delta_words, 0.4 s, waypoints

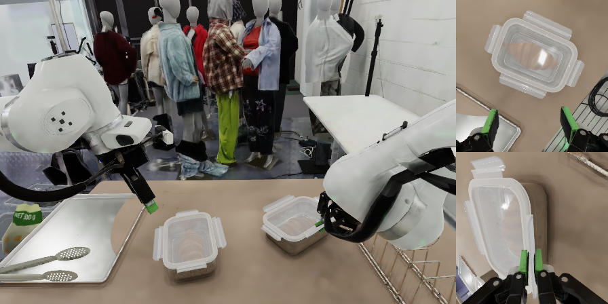R 220 476 565, -34 80 49, 45 60 -66, 6. L -207 358 534, 22 96 15, 56 0 -83, 77. Camera 554, -2 41 91, 100 5 0

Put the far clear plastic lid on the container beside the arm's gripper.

R right 1 down 4 near 1 tipaway 0 close 6 L right 0 open 1
